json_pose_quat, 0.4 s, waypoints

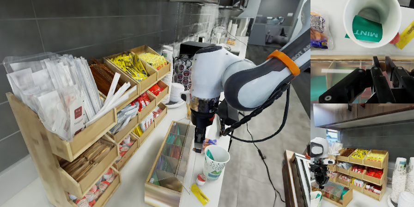R 458 128 127, -8 -3 -100, -20 98 -2, 16. Camera 376 625 559, 42 -77 -48, -87 -50 5
{"arm": {"position": [0.458, 0.128, 0.127], "rotation": [0.039, 0.101, -0.994, 0.012], "gripper": 0.016}}

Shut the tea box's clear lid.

{"arm": {"position": [0.464, 0.128, 0.073], "rotation": [-0.022, 0.098, -0.995, 0.000], "gripper": 0.000}}
